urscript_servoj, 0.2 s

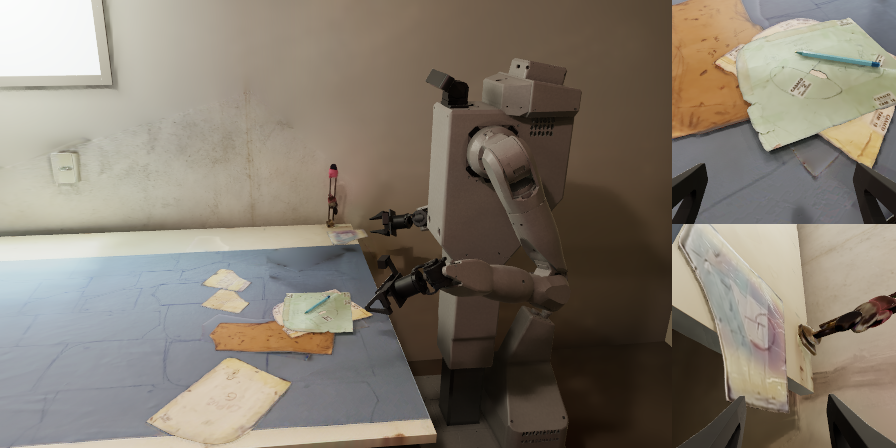R joints 57 -7 -23 127 34 -10 -8, 256 -476 50, 86 -44 -25, -2 -53 85, 49. L joints -27 0 27 -134 -19 38 64, 382 295 112, 73 -41 -54, -49 -87 0, 90. Torso joints -336. Base. Head 0 60. Camera 650 1762 884, -10 -93 -34, -99 11 0
servoj([0.9916, -0.1148, -0.3959, 2.2197, 0.5922, -0.1759, -0.1314]) # right
rq_move(116) # right
servoj([-0.4658, 0.0084, 0.4684, -2.3307, -0.3291, 0.6563, 1.1237]) # left
rq_move(1) # left
set_torso([-0.336])
set_base([0.000, 0.000, 0.0000])
set_head([-0.0009, 1.0471])

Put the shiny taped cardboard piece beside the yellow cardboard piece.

servoj([0.9726, -0.1038, -0.3493, 2.1534, 0.7685, -0.1641, -0.2397]) # right
rq_move(112) # right
rq_move(0) # left
set_base([0.000, 0.000, -0.0004])
